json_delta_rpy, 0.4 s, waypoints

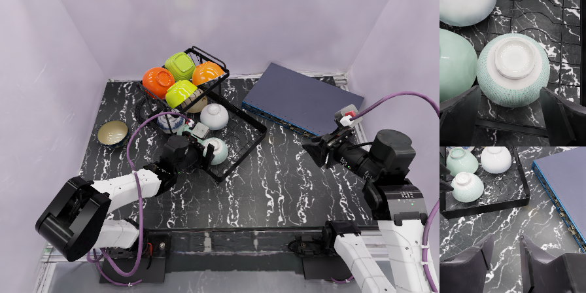R 219 -209 287, 78 56 -27, 58 -82 0, 30. L 308 95 92, 74 -51 -45, -56 -83 3, 67. Camera -126 25 850, 51 2 -86, 0 -100 -2

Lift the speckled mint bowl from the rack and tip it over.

{"right": {"position": {"x": 0.1, "y": 0.0, "z": 0.2}, "rotation": {"roll": 0.0, "pitch": -0.5, "yaw": 0.0}}, "left": {"position": {"x": 6.6, "y": -10.6, "z": 18.2}, "rotation": {"roll": -1.4, "pitch": -4.9, "yaw": -2.2}, "grip": 0.75}}
